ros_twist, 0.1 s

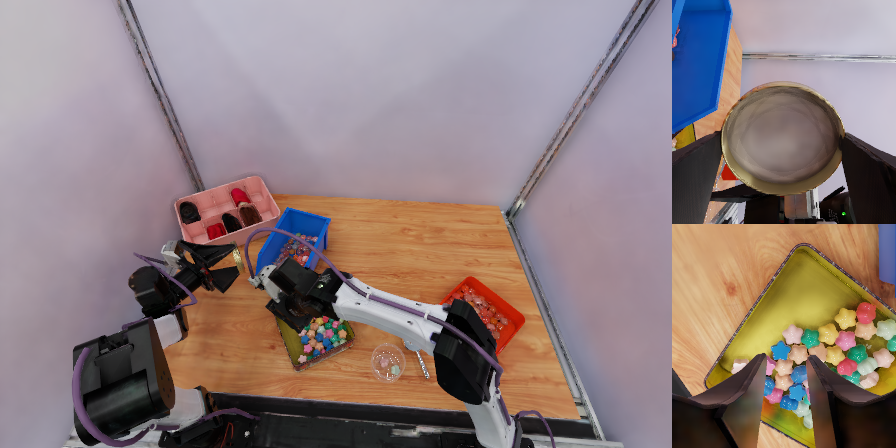R 236 144 107, 23 47 -85, 91 -42 1, 32. L 332 301 213, 85 -53 -1, 2 2 100, 85. Camera -92 31 849, 66 3 -75, 7 -100 2

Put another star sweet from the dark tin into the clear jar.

right_twist: {linear: {x: 0.012, y: 0.006, z: -0.028}, angular: {x: 0.01, y: -0.04, z: 0.67}}
right_gripper: {position: 0.032}
left_twist: {linear: {x: 0.000, y: 0.000, z: 0.000}, angular: {x: 0.00, y: 0.00, z: 0.00}}
left_gripper: {position: 0.072}
